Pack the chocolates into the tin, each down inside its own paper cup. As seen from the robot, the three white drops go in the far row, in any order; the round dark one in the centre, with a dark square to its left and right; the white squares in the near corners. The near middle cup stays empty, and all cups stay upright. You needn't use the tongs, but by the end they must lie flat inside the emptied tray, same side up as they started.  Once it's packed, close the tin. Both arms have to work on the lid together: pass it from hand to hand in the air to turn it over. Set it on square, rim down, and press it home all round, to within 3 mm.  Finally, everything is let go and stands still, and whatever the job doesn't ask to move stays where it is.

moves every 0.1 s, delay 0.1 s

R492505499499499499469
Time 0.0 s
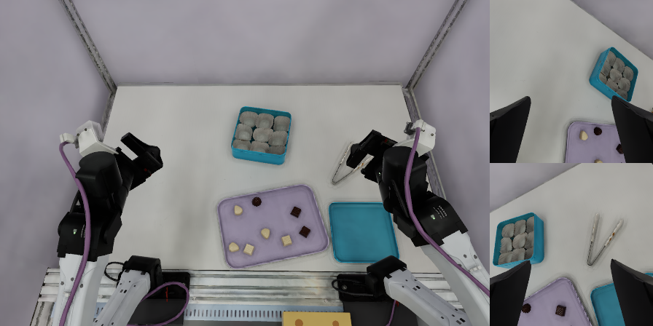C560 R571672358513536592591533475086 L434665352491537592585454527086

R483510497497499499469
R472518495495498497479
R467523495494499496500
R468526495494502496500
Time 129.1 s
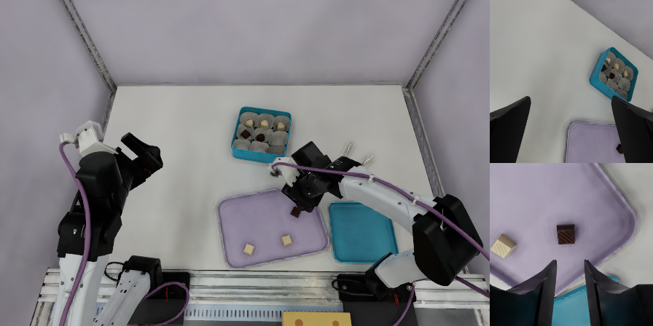C560 R534725347468593519552500586029 L434665352491537592585454527086

R497509496499496499500
R498509495498496498500
R498508494498496498500
R499508494498496498500
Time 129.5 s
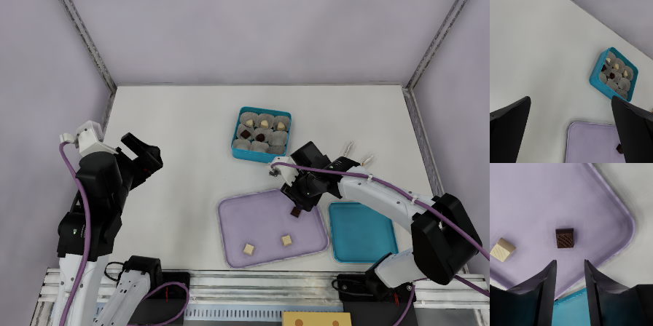C560 R533725348467592520552500586029 L434665352491537592585454527086

R499508494498496498500
R499507494498496498500
R499508494498496498500
R499508494498496498500
R499508494498496498500
R499508494498496498500
R499508493498496498500
R499507494498496498500
R500505495498497499500
R500503497
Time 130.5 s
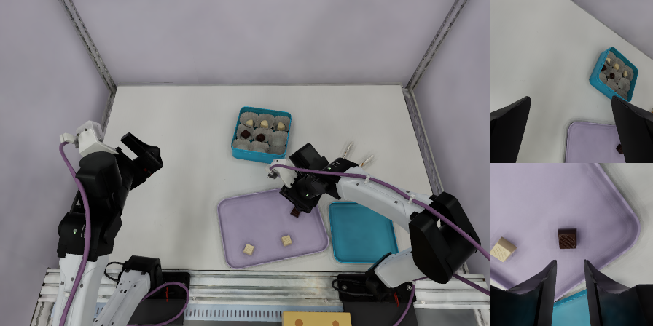C560 R533727347467593519550500587029 L434665352491537592585454527086

R500502498
R500502497
R500502498
R500502497
R500502498
R500502497
R500502497
R500502497
R500502497
R500502497
R498508498499498499527
R497514498499499499527
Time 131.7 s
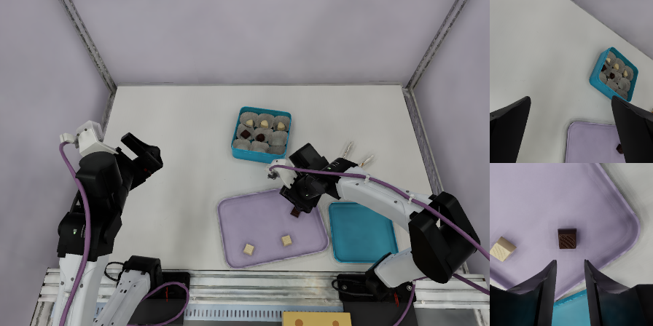C560 R533727347467593519549500587032 L434665352491537592585454527086

R496520499499499500519
R495520500
R493516503
R492510505
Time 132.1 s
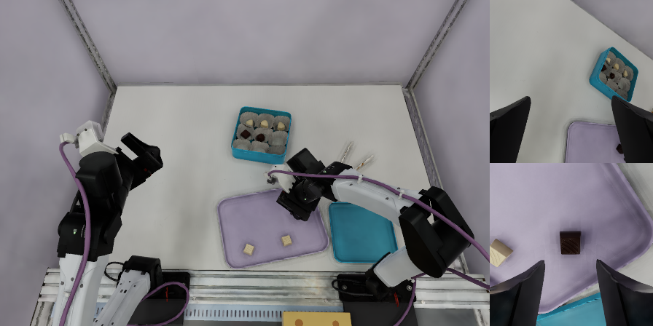C560 R533733346469594516548501588055 L434665352491537592585454527086

R492508505
R493507503
R494508502
R495508501
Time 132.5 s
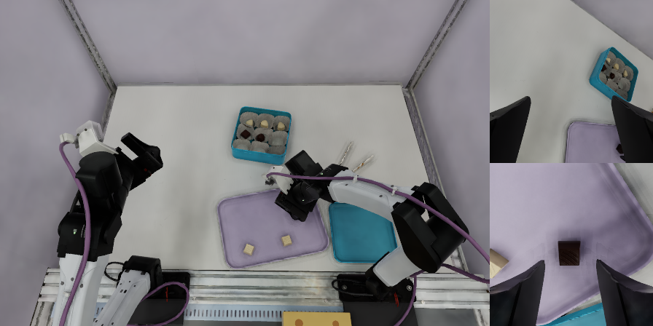C560 R532736347468593517548501588055 L434665352491537592585454527086

R495507502
R496506502
R496504501
R497502501
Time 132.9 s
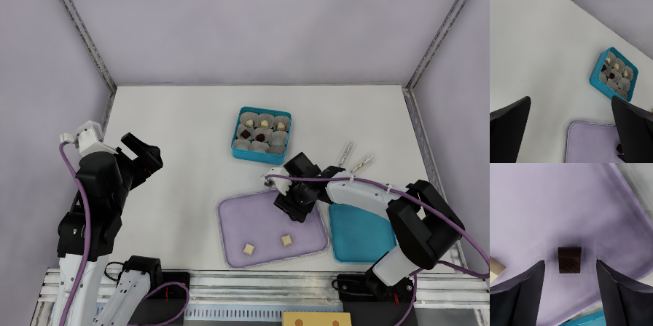C560 R531738347468593517548501588055 L434665352491537592585454527086

R497500500
R498500500
hold
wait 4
R499500499500501500460
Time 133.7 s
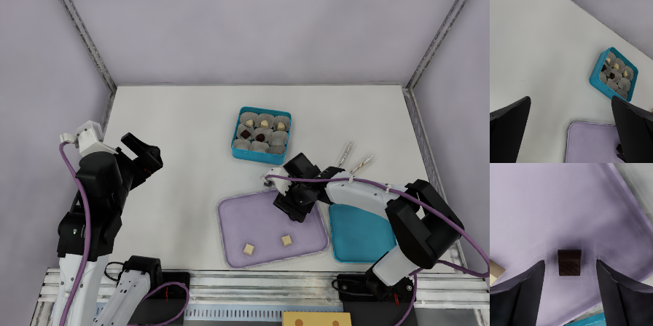C560 R531739347467593517547500588055 L434665352491537592585454527086

R499500500500502500460
R500500500499502500470
R500500500500501500490
R501500501500501499490
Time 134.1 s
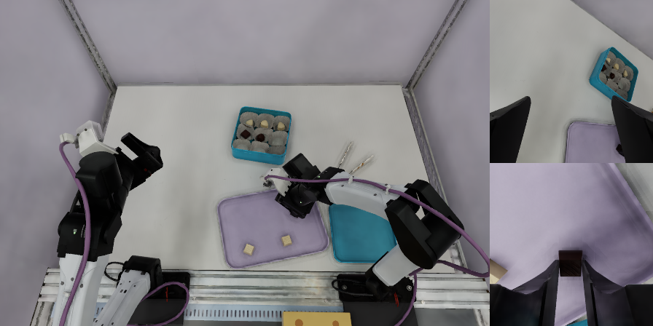C560 R531739347467593517548501588024 L434665352491537592585454527086

R501500501500501499490
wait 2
R501491501
R501483501
R499465511501500500490
R497448522502498501490
R494445537505497501490
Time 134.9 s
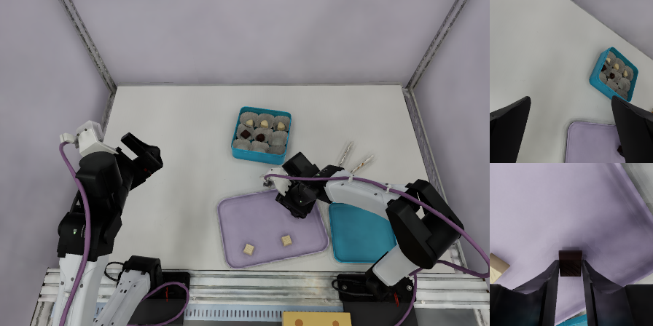C560 R530736347469594515548502588024 L434665352491537592585454527086

R496454542505495500490
R501469540503494498490
R503482538500492496490
R502483539501491496490
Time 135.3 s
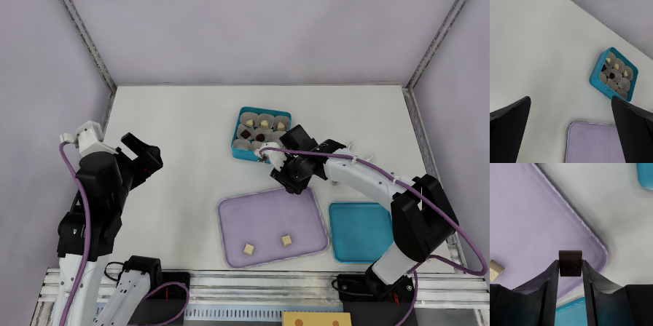C560 R527723361466592521546497589024 L434665352491537592585454527086

R500480542502491497490
R499479544503491498490
R499480544503491498490
R500482543503491498490
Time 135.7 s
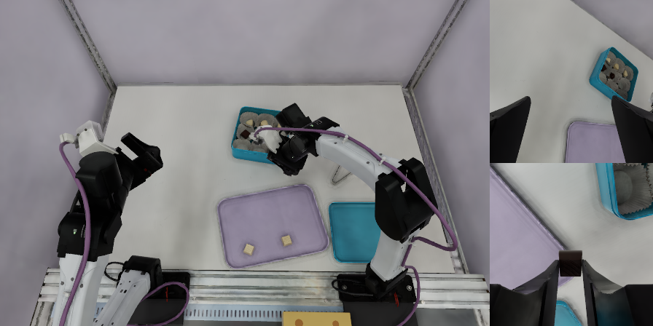C560 R525719374468592521541494591024 L434665352491537592585454527086

R500486543503491497490
R500488544503491497490
R500490543503491497490
R501494543503491497490
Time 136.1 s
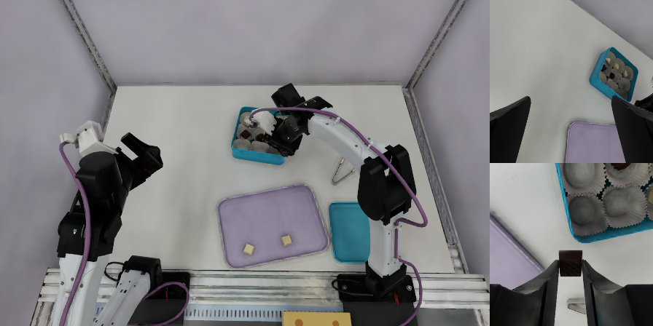C560 R522716389468592522535489593024 L434665352491537592585454527086

R502496540503491498490
R503497534502492498490
R504500528502493498490
R503500523501494499490
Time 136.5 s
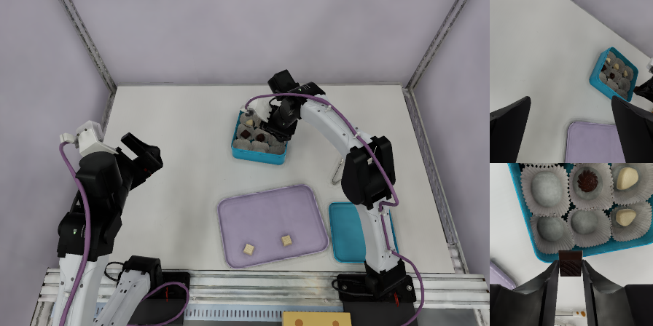C560 R520717402469592523529486595024 L434665352491537592585454527086

R503500519501495499490
R503498516501496500490
R504499512501497500490
R504498510
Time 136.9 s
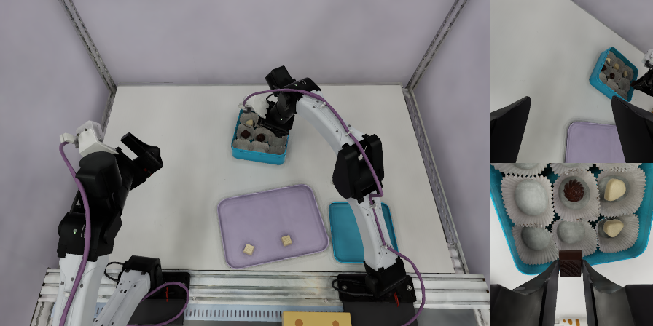C560 R519720407469592523525485596024 L434665352491537592585454527086

R503498510
R503498511
R504498509
R504498508
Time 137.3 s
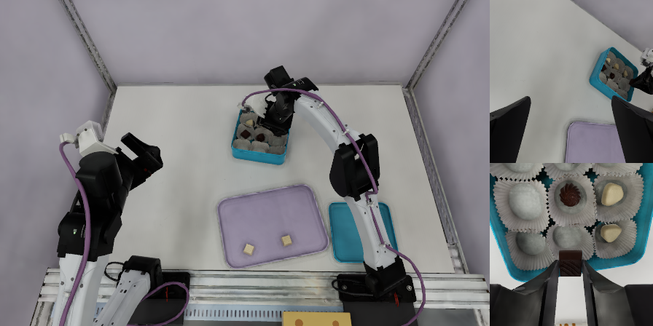C560 R519722409470593523524485596024 L434665352491537592585454527086

R504498508
R505496508
R505494507
R506493505
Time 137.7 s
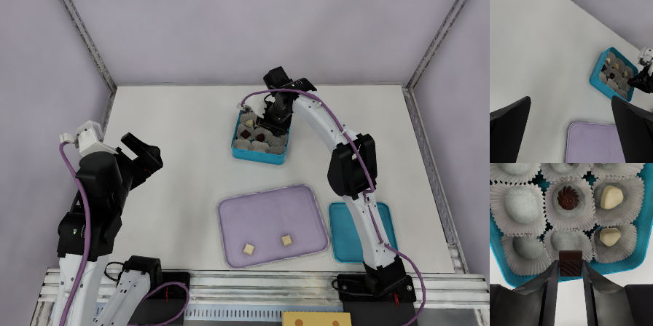C560 R518724410470593522524485596024 L434665352491537592585454527086

R506491505
R506491505
R506491505
R506491505
R505491505
R505492505
R505493504
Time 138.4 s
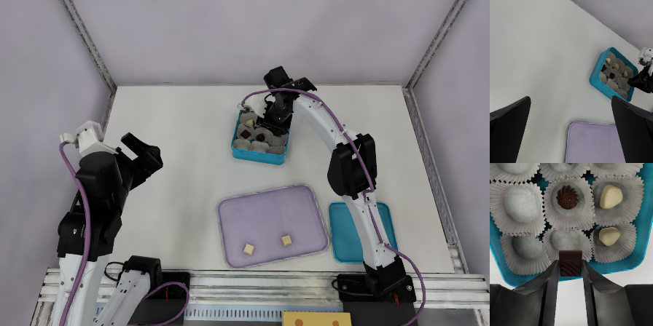C560 R519723411470593523524484596024 L434665352491537592585454527086

R504496502
R503496501
R503496501
R503496501
R503496501
R503496501
R503496501
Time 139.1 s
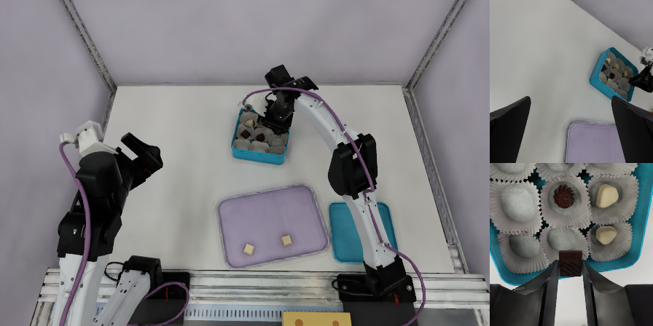C560 R519723411469592523524484596024 L434665352491537592585454527086

R502496501
R500496501
R499496501
R498496501
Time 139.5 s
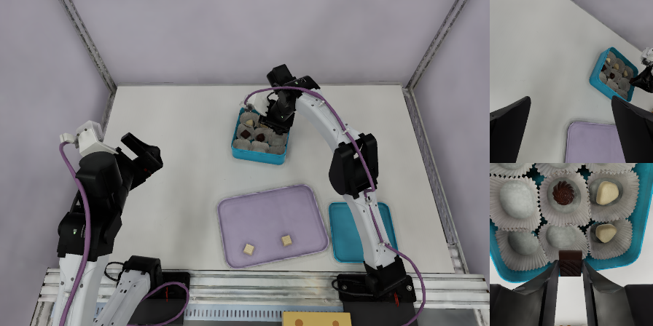C560 R520723411469592522523485596024 L434665352491537592585454527086

R499497500
R499498500
R499498500
hold
R499506501
R498514501
R498521501500500500490
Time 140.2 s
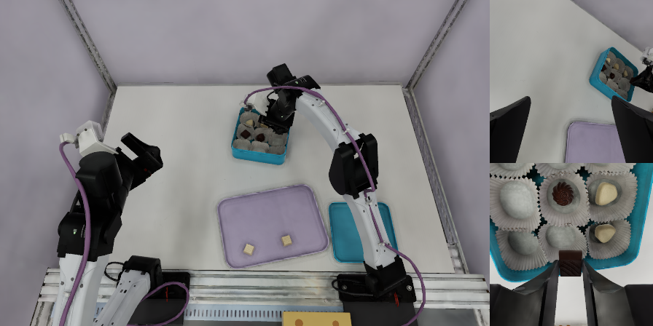C560 R520722411469592522523485596024 L434665352491537592585454527086

R499524500499500499490
R498520502
R498517503
R498519502499500500490
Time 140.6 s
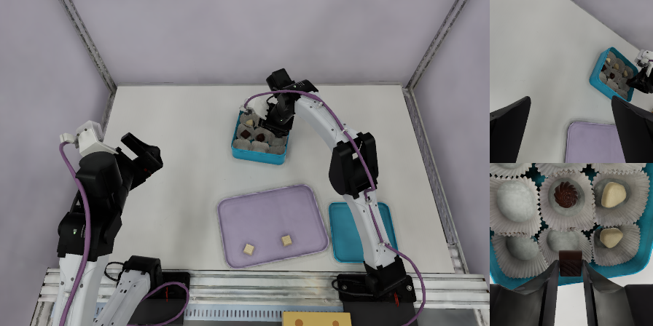C560 R520727411469593521523485596024 L434665352491537592585454527086

R499519501
R499517502
R499516502
R499516501499500499490
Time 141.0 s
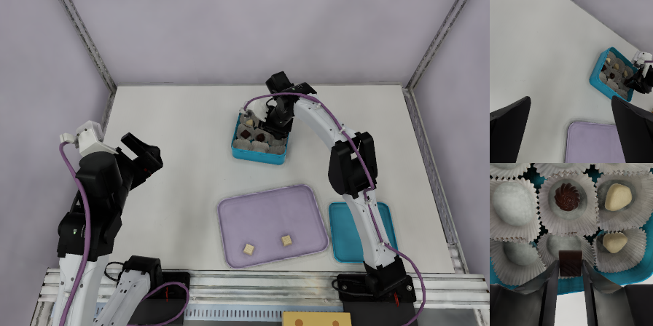C560 R520730411469593521523486596024 L434665352491537592585454527086

R500518500
R500517499
R500514499
R500511500
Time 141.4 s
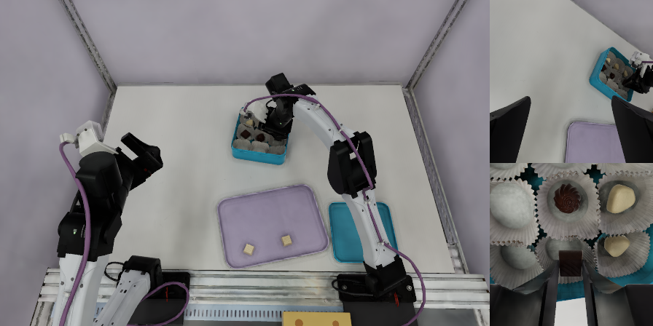C560 R520732412469593520523487596024 L434665352491537592585454527086

R500510500
R500510499
R500510499
R500510499
R500510499
R500510499
R500510499
R500510499
R500508499
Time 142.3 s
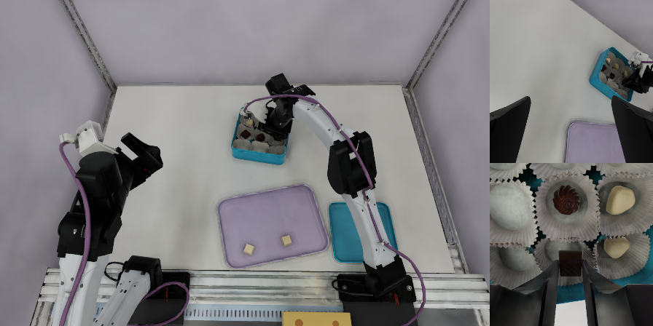C560 R520733412469593520523486596024 L434665352491537592585454527086

R500505499
R501503500
hold
hold
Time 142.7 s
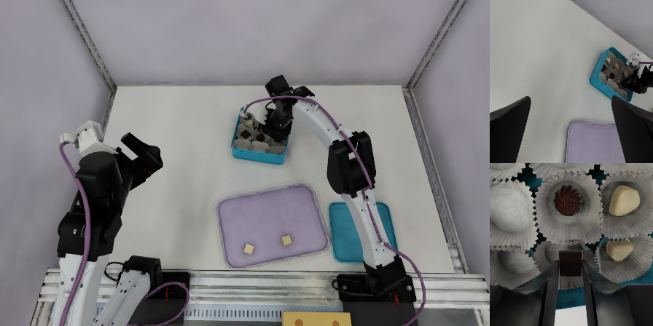C560 R520734412469593520523487597024 L434665352491537592585454527086

hold
R501501499500501499514
R501501499500501499505
hold
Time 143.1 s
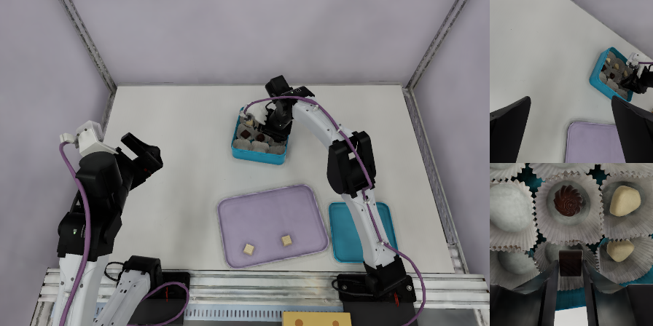C560 R520735412470593520523487597029 L434665352491537592585454527086

R501499501500501500495
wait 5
R500489500501501500500
R499480500503500501500
R498460501505500503500
R498441502507501504500
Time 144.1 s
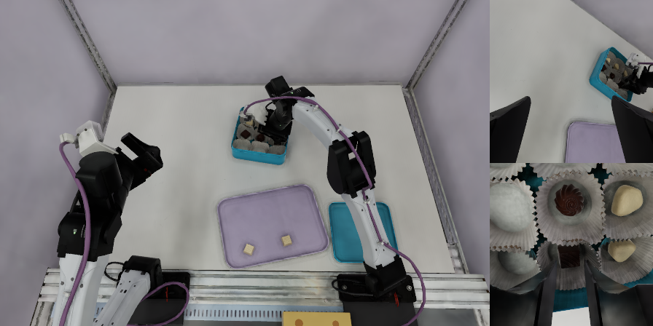C560 R520735411470593519523487597029 L434665352491537592585454527086

R498425497509502505500
R497414492511504507500
R499428490509504506500
R500448477505508504500
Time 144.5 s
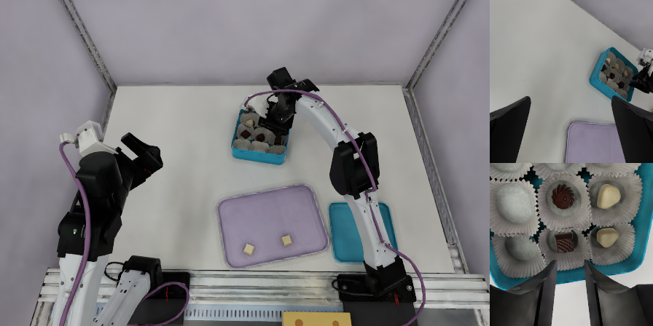C560 R520722412467591525524483595029 L434665352491537592585454527086

R501475462499512502500
R502493450494515500500
R499491450496517501500
R497483456500519503500
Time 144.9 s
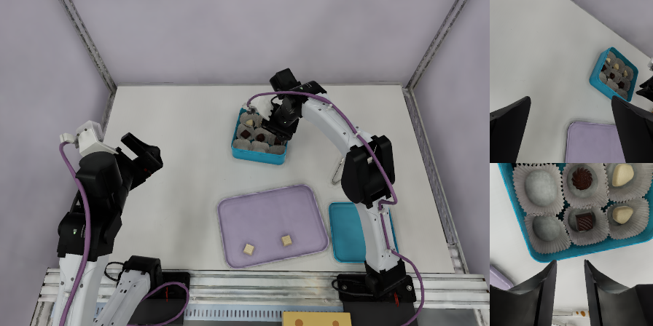C560 R522718400470593523533488594029 L434665352491537592585454527086

R498480458501520504500
R498479472503516504500
R498483473503516504500
R499488469502517503500
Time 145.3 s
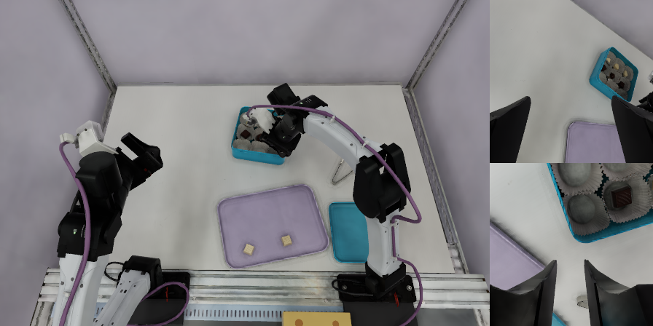C560 R522717387473593523547492588029 L434665352491537592585454527086

R501493459501518503500
R499489467502515503500
R498488469504516504500
R499489470505517504500
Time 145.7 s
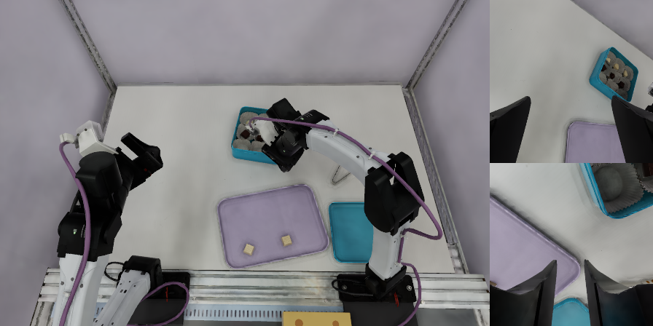C560 R523718375476594523558495581029 L434665352491537592585454527086

R502495461504519503500
R500493469504515503500
R499492471504516504500
R500493470504518504500
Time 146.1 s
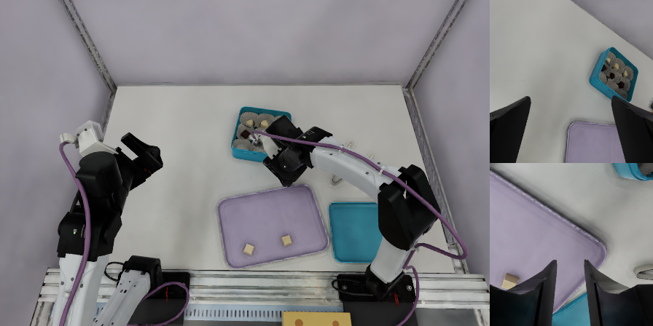C560 R524719363479594525568496573029 L434665352491537592585454527086

R503498462503520503500
R502496469503516503500
R501495470504517503500
R502496469504518503500
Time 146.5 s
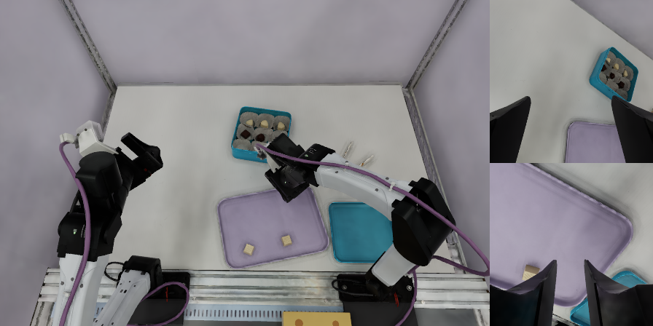C560 R524720352482594527577497563029 L434665352491537592585454527086

R504499461503520502500
R503497469503516502500
R505497470503518502500
R508500468503519502500
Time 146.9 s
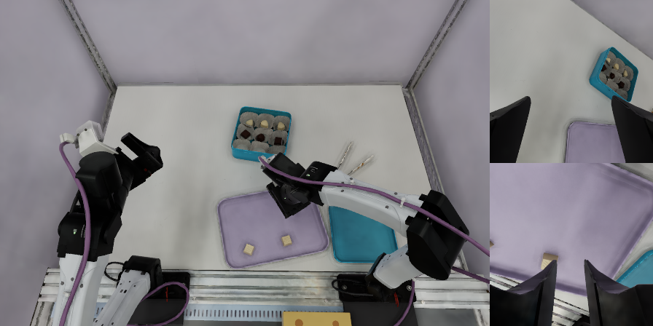C560 R524721341483594529585498553029 L434665352491537592585454527086

R510502463502518501500
R509502464502518501500
R507501472502518500500
R508503478502517500500
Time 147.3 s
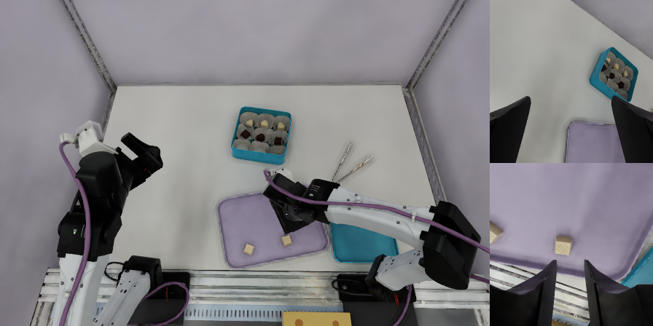C560 R525722329485594531591501542029 L434665352491537592585454527086

R508503484502515499500
R507504490503511499500
R505504495503508499500
R504506498504506499500
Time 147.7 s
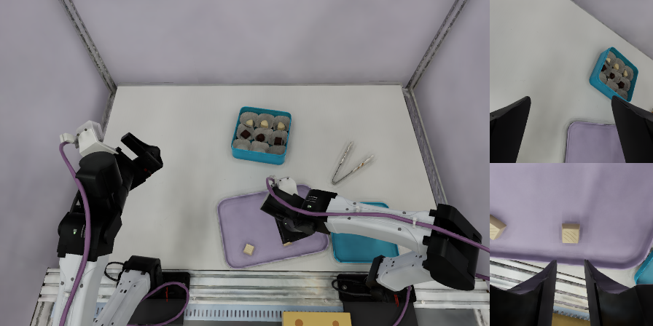C560 R525724324488594531595501531029 L434665352491537592585454527086

R502507500504504499500
R501507501504503499500
R499507503504502499500
R499508504504502498500
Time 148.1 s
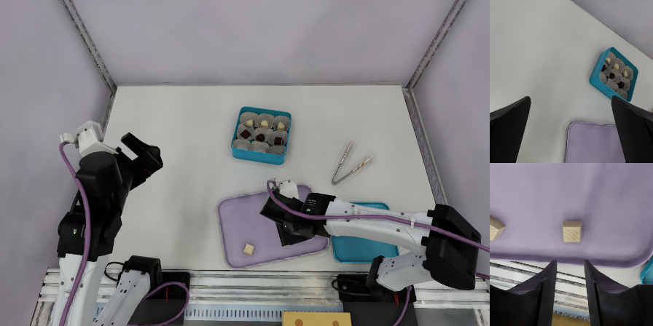C560 R524725323489594531596502529029 L434665352491537592585454527086

R500507504504502498500
R502504503504501498500
R503502503504501498500
R504501503504501498500
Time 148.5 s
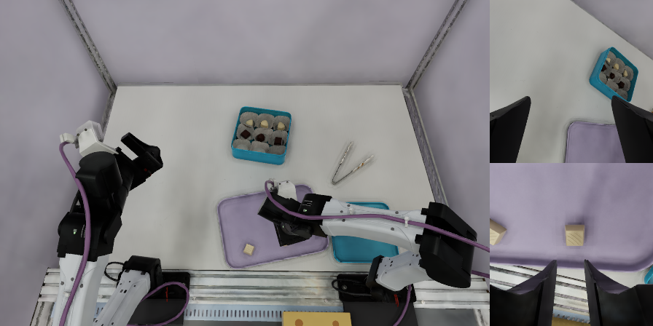C560 R523727323489594531596502528029 L434665352491537592585454527086

R504501503504501498500
R504502503504501498500
R504501503504501498500
R504501503504501498500
R504501502504501498500
R504501502504501498500
R504502502504501498500
R504502503504501498500
R505502503504501498500
R505501503504501498500
R505501502504501498500
R505501503504501498500
R505501503504501498500
R505501502504501498500
R505501502504501498500
R505501503504501498500
R504501503504501498500
R504501503504501498500
R505501503504501498500
R504501503504501498500
R504501503504501498500
R504507504504501498527
R504513505504501498527
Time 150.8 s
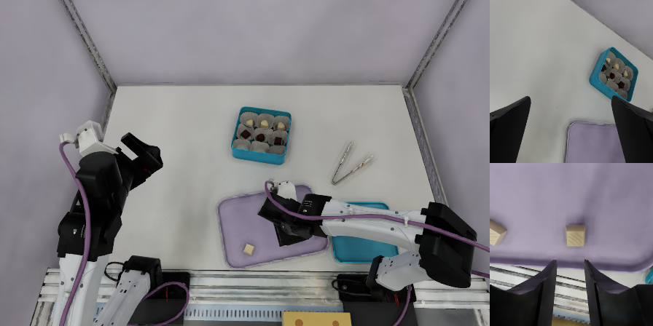C560 R523727323489594531596502528032 L434665352491537592585454527086

R503519507504501498520
R503521508504501498500
R501518509504501498500
R501513509505501499500
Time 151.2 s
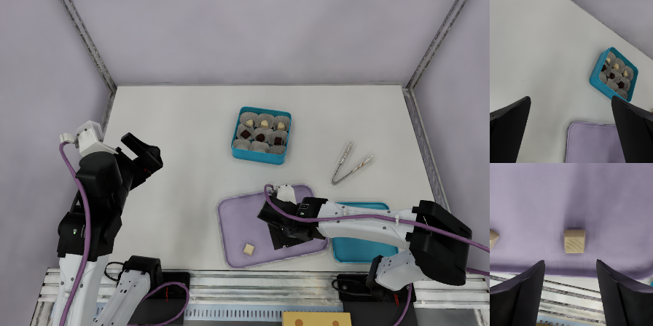C560 R523732323490595531596501528055 L434665352491537592585454527086

R501510509505501499500
R503509509505501499500
R503510509504501499500
R504510509504501498500
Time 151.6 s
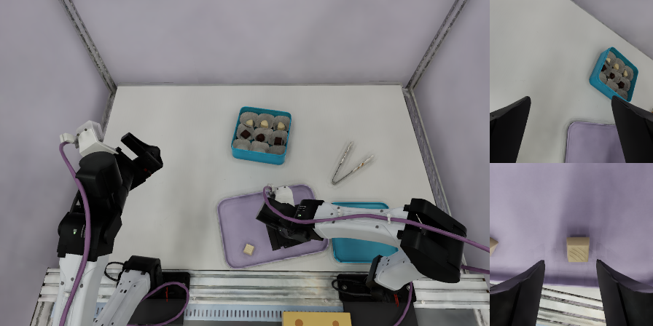C560 R522735324489594531596502528055 L434665352491537592585454527086

R505509508504501498500
R504508507504500498500
R505505506504500498500
R506504506504500498500
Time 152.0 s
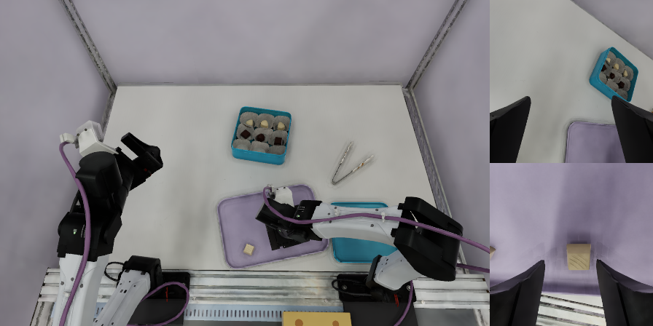C560 R522738324489594531596502527055 L434665352491537592585454527086

R506502506504500497500
R507502506504500497500
R507501506504500497500
R507501506504500497500
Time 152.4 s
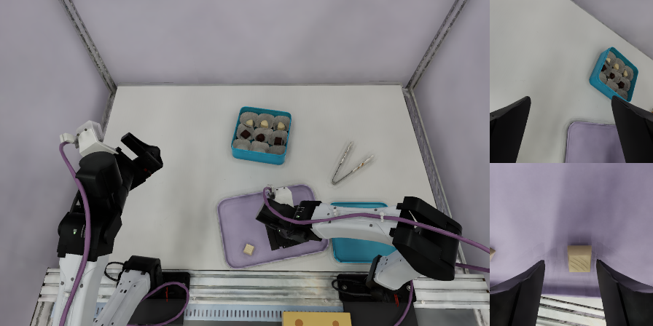C560 R522738324488594532596503527055 L434665352491537592585454527086

R507501506504500497500
R507501506504500497500
R507501506504500497500
R506501505503500497500
R504501504
R502500502
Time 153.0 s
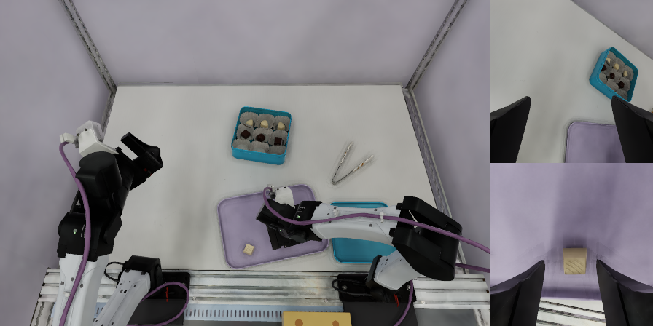C560 R523739325490594534596500527055 L434665352491537592585454527086

hold
hold
hold
R501500500500500500460
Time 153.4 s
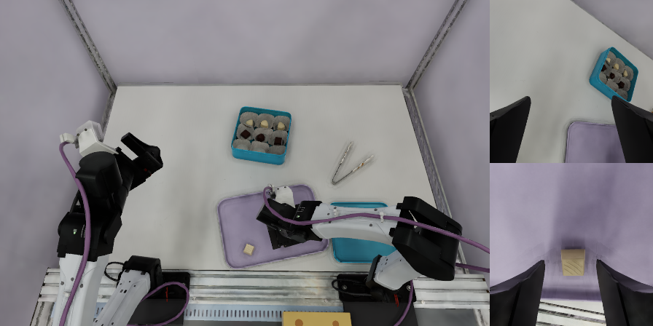C560 R523738326491593534596500527055 L434665352491537592585454527086

R501500500500500500460
R501500500500500500470
R501500500500500500490
R501500500500500500490
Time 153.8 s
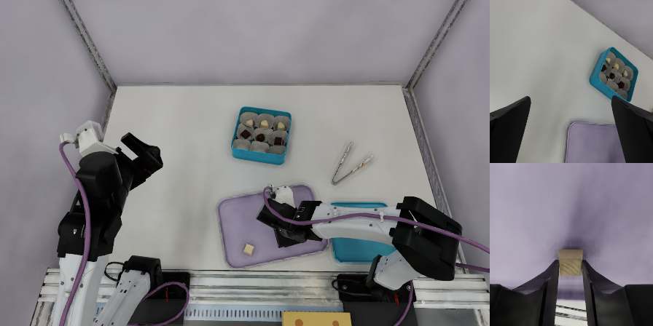C560 R523738326491593534596500527024 L434665352491537592585454527086

R501500500500500500490
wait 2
R500491500
R500481500
R494466514500501502490
R487452529500501505490
R478454542501502508490
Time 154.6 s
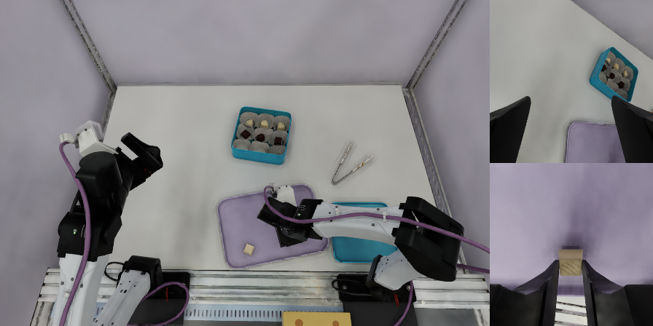C560 R524736327493594534597498526024 L434665352491537592585454527086

R477466542500500508490
R479482536498498506490
R483493522496497503490
R480491525497497505490
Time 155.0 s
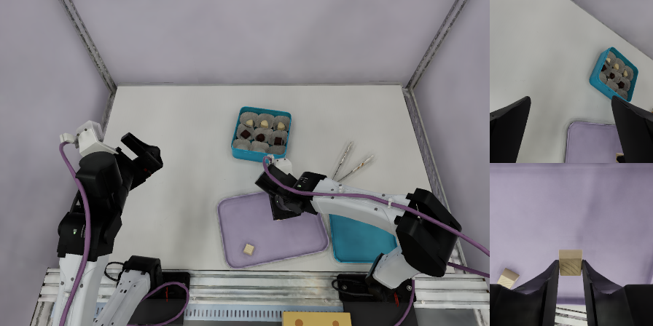C560 R519726342489592538598503521024 L434665352491537592585454527086

R476486529498497507490
R472482538499498509490
R476485530499498508490
R476484529499498508490
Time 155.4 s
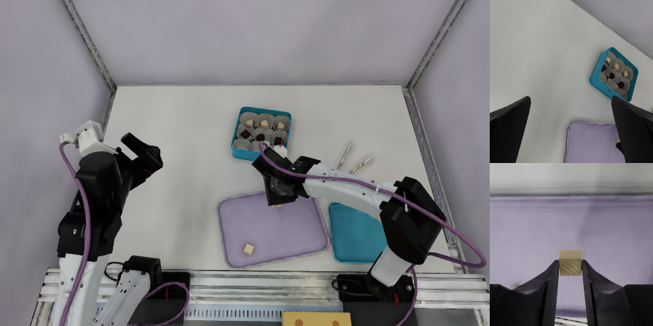C560 R516725352487592537598506520024 L434665352491537592585454527086

R475483529499498508490
R470479537499498509490
R475483529499498508490
R478484529499499508490
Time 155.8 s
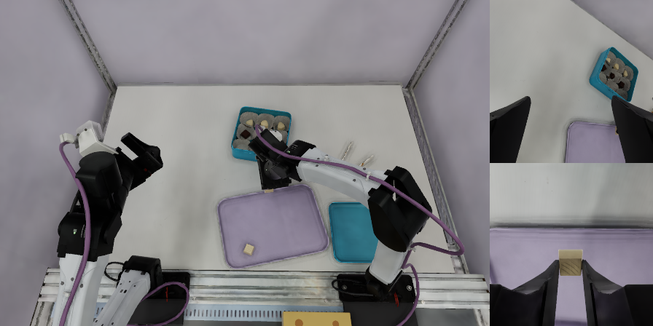C560 R511722363483591538598511519024 L434665352491537592585454527086

R478484528498498507490
R474481536499498508490
R477483529499498508490
R480486528498499508490
